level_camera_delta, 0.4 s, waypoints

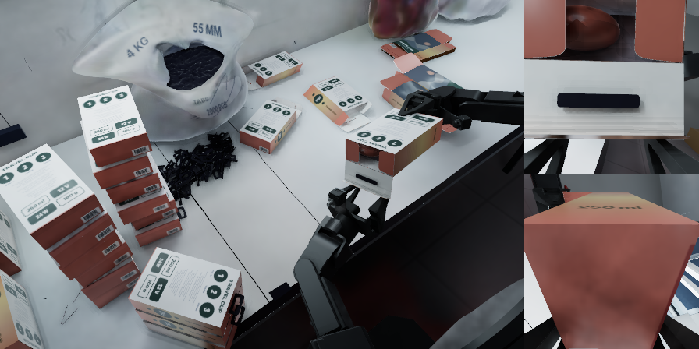R 324 548 628, -81 -7 -58, -13 -95 29, 55. L 239 611 483, 64 -27 72, 65 -32 -69, 66. Camera 832, 0 75 66, 100 1 0

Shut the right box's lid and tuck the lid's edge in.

R501503498500499499495 L472473484490505512501
